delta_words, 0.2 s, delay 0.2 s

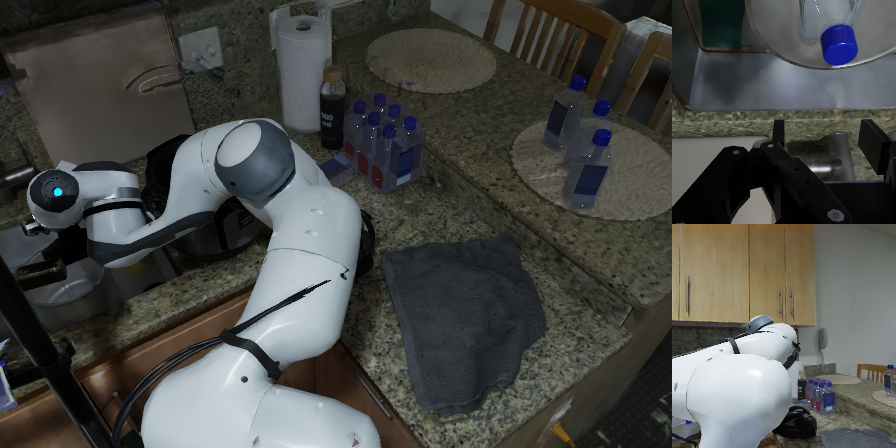R -588 830 842, -41 73 54, -82 -3 -58, 56. Camera 1093, 0 70 71, 100 0 0

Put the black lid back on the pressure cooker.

R right 82 up 93 away 30 cw 4 tipright 2
